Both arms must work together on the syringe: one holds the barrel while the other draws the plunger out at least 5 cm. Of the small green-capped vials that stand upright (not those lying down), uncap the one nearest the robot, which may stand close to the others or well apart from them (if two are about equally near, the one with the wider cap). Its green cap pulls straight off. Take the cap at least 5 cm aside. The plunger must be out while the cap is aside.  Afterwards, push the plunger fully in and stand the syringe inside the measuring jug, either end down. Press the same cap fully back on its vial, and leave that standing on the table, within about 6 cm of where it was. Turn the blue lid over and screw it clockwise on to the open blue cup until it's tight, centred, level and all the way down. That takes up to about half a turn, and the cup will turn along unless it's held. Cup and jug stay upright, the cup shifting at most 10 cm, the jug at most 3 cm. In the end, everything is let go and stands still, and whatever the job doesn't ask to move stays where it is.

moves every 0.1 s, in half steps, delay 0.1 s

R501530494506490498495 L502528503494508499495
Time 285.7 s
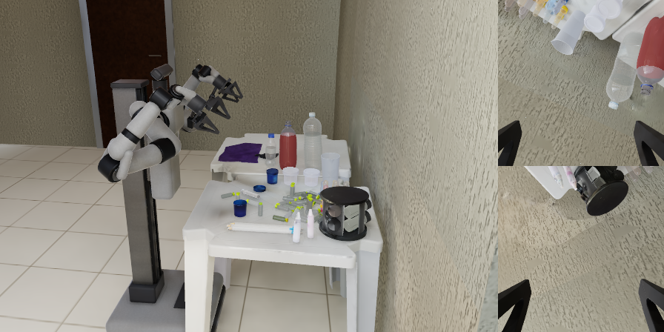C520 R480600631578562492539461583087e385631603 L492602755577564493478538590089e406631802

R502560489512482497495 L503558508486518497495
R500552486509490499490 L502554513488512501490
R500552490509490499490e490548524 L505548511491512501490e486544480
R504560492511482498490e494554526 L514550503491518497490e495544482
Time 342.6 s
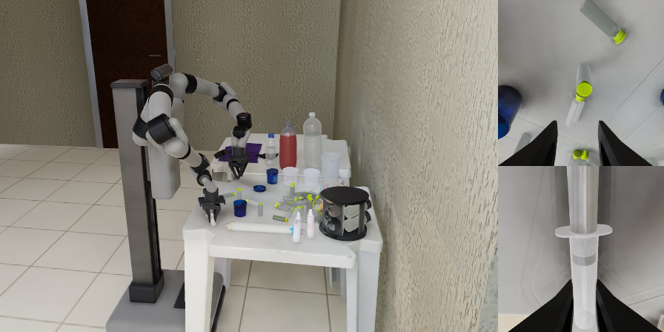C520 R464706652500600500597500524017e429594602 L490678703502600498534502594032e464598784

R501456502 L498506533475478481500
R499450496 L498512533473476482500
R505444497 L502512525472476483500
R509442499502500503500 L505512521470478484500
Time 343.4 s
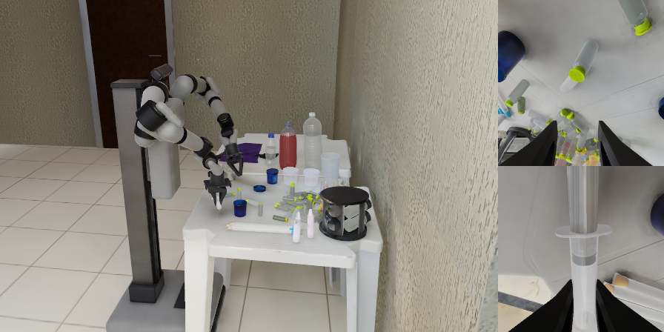C520 R473687654500600507597499525017e422584602 L492679709533587464512535593032e444594799

R552472494511500505500e511488505 L509494499469482483500e478486503
R550470499511500505500 L517484496469484480500
R553470503509500503500 L523478499470482477500
R555468513513498501500 L511482498469484480500
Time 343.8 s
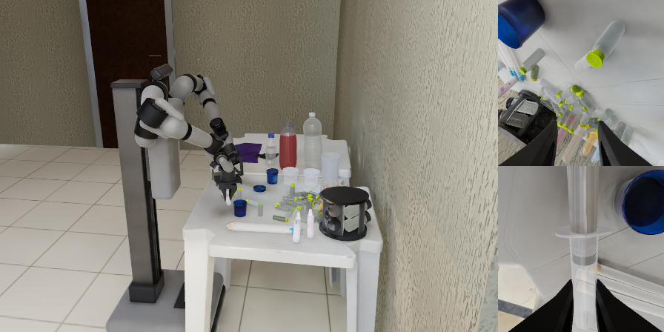C520 R484681653498599513597499523017e424582603 L495676709549572451506553585032e440593800

R550474517513498505500 L498478494469486480500
R550474519513498505500 L503470493471484479500
R543480531514498507500 L500464493471484479500e502508496
R539482536514498507500 L500462493470486477500e508510494
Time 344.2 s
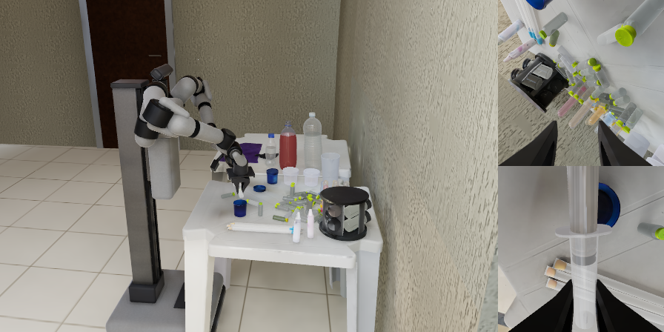C520 R495675656496597522597499524017e429583603 L495671708564554445504569573032e438596801

R540482541513496505500 L502454492470488474500
R536484546515496504500 L504446492471486471500
R534486547515496504500e534532504 L490456492473486478500
R527490542512498507500e531532503 L490458490476488480500
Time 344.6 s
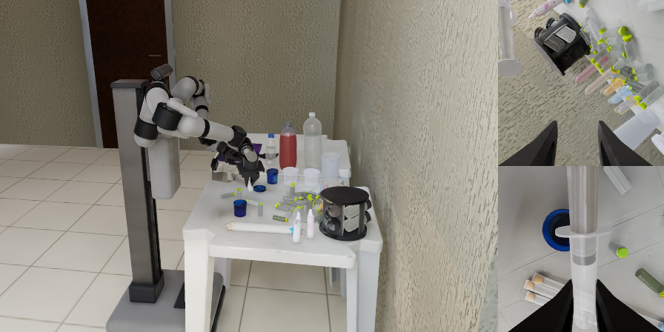C520 R503670664493595531597498526017e436587605 L497662708578531445511579560032e439599800

R518498529509498506500 L490464490482492484500
R511500524508498504500 L492468491484494487500e518514490
R514498520505500504500 L493470493484496487500e519512489
R512494521505500504500 L495470493488496486500
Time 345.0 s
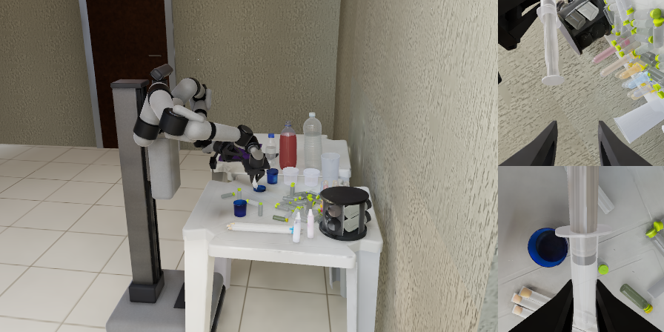C520 R507669669491593536596499527017e440590605 L495655707583517447515585551032e441603799

R507496517505500504500 L498478497490496490500
R504500509 L492488496493498493500
R506500508504500502500 L495494496497500495500
R507498510 L495496496
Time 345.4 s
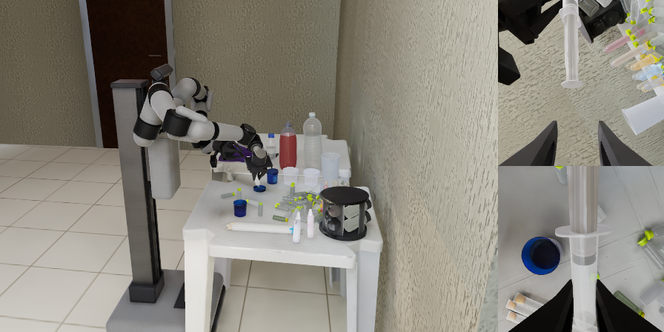C520 R509668672490592538596499527017e442591606 L495652707585511449518586548032e443605799

R508498512504500502500 L496500498
R506498513 L496500498
R503500508 L496498498e508496494
L496500498e508496494
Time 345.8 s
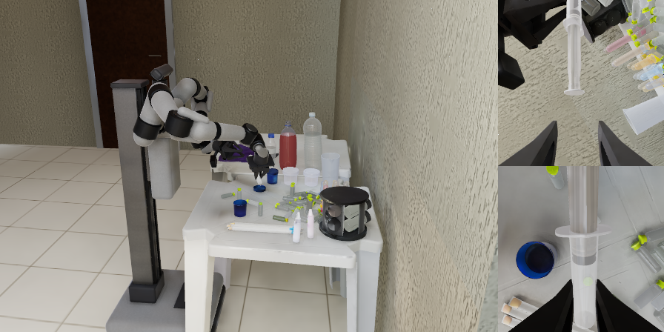C520 R511667674490592539596499527017e443592607 L495652707585511448518586548032e443605798

hold
hold
hold
hold
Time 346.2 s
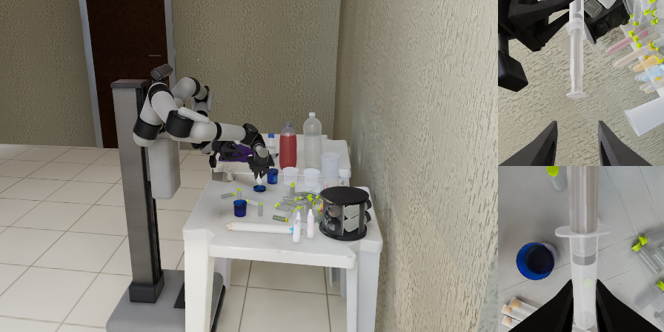C520 R510668674490591539596499527017e444592607 L495652706585510448519586547032e444604798

hold
hold
hold
L518502488
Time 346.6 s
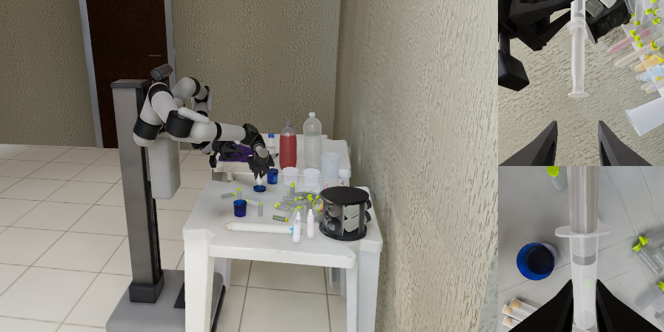C520 R510668674490591539596499527017e444592607 L495652706585510448519586547032e445605798

L536504478
L531500481
L522504483
L524510481
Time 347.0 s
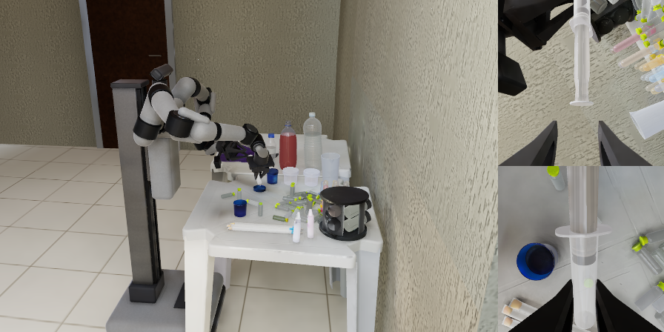C520 R510668674490591539596499527017e444592607 L500652704585509448519586547032e448607796

L528506481
L519506482
L515506487e518502488
L514504488e518498488
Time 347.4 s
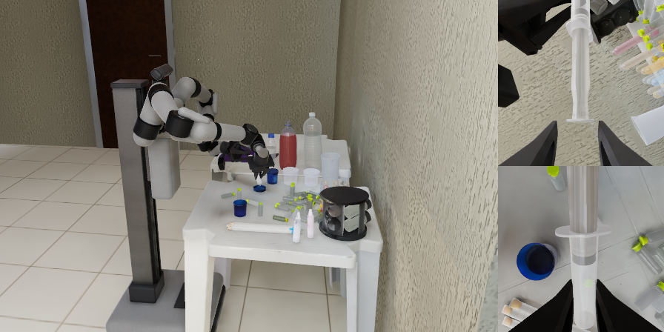C520 R510668674490591539596499527017e444592607 L505653701585510448519586547032e451609794

L514500488
L513498491
L514500493
L512502492
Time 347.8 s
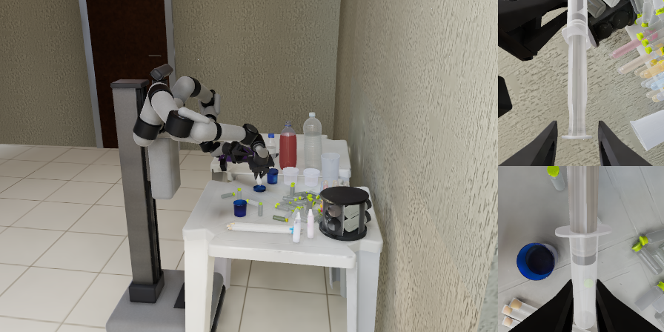C520 R510668674490591539596499527017e444592607 L507653699585509448519586547032e453609793

L507502493
L503504498
L502504499
hold
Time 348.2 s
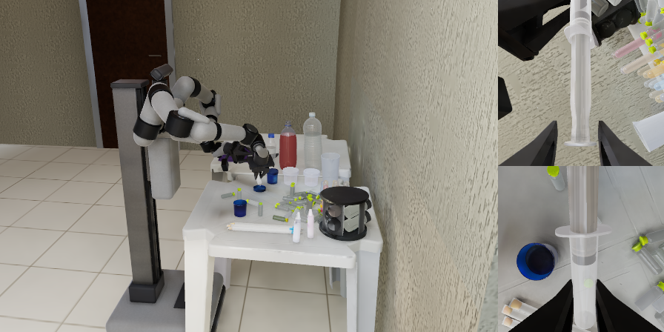C520 R510668674490591539596499527017e444592607 L508653698585509448520586547032e454610792

L502502499501500502495
L502502499501500502495
L500502500500500500490
L500502500500500500490
L500500500500500500490
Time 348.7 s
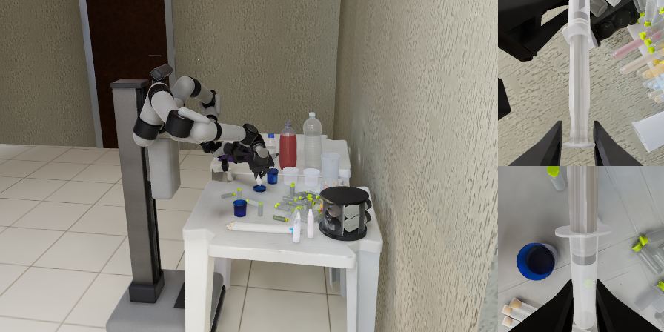C520 R510668674490591539596499527017e444592607 L508653698585509448519586547020e454610792

L500498500500500500491
L500498500500500500495
L500500500500500500495
L500500500500500500495
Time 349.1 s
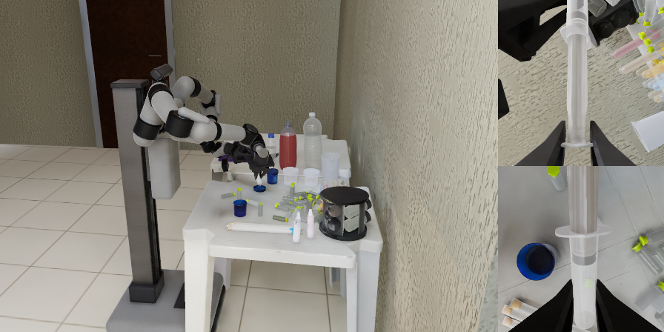C520 R510668674490591539596499527017e444592607 L508653698585509448519586547019e454610792

L500500500500500500505
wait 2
L504506485
L509514470
L509518460
L508520463
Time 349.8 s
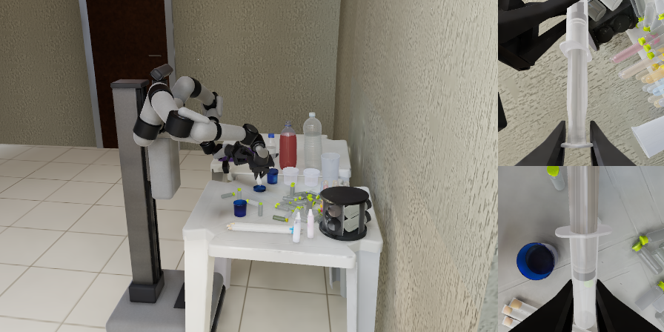C520 R510668673490591539596500527017e444592607 L510655694585510448519586547019e457613790

L504512478
L504510481
L504510478
L506512477
